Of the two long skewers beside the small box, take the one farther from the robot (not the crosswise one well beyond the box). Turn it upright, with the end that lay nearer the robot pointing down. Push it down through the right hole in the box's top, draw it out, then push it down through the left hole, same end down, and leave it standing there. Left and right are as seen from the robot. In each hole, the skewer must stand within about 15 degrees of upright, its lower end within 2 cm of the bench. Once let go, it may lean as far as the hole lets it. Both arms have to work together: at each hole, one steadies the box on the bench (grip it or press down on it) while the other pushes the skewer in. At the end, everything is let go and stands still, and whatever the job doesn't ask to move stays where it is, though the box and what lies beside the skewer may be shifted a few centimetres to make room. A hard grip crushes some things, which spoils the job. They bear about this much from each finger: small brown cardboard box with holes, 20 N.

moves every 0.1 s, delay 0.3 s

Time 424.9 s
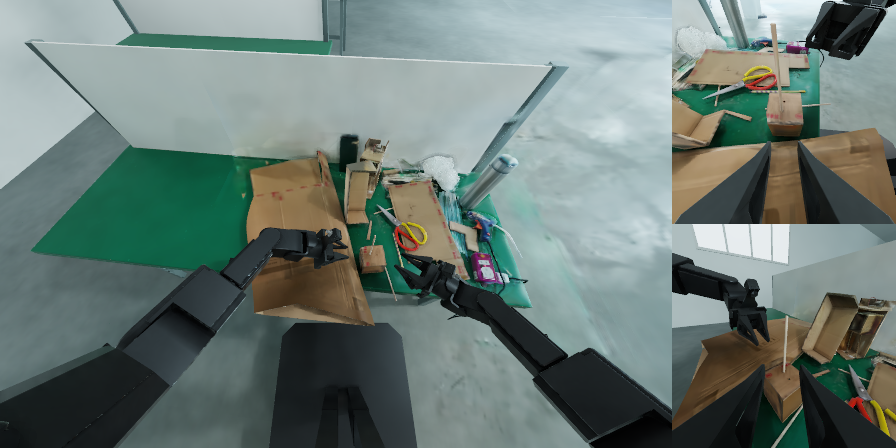C560 R543633298419500559559499581039e612589215 L508644308585552508509501400030e420595251

R507501495 L493487501
R506501494 L496489501
R505501496 L499490501
R502500499 L501489501
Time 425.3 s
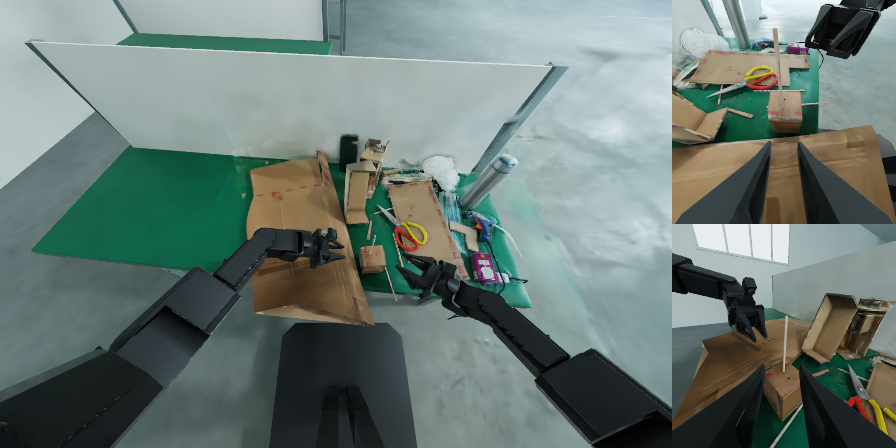C560 R544633298419500559559499581039e612588215 L505643308585552509510501400030e418595250

L501490501
L501490501
L500490501
L500493501
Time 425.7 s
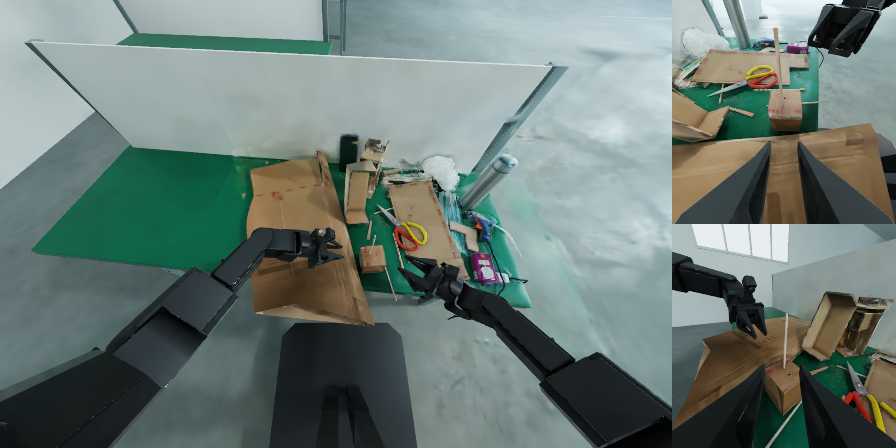C560 R545634297419501559559499581039e613587213 L504643307585552509510501400030e417595250

L499497501
hold
hold
hold
